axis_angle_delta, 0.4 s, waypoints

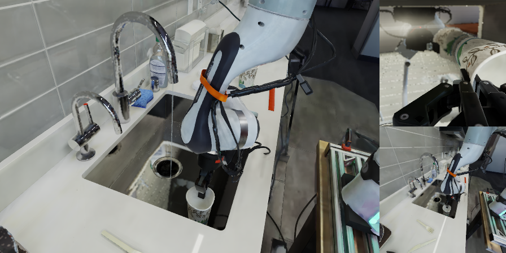R 426 78 85, 0 21 -98, 1 98 21, 7. Camera 307 559 708, 28 -75 -60, -92 -39 7

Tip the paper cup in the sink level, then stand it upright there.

position: -0.2 -0.2 0.1; rotation: -1.00 -0.08 0.04 0.2; gripper: 0.7
